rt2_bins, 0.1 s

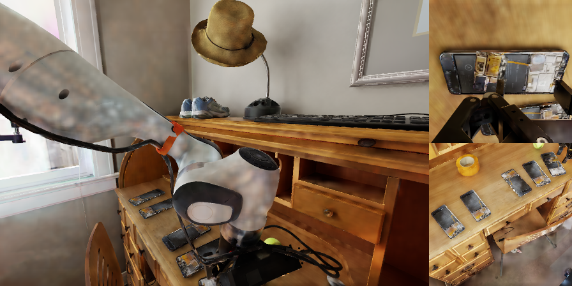R 543 -442 233, 15 24 -96, -86 50 0, 58. Camera 232 -642 638, 78 60 -19, 61 -79 0

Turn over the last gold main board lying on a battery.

0 132 127 128 139 121 124 81
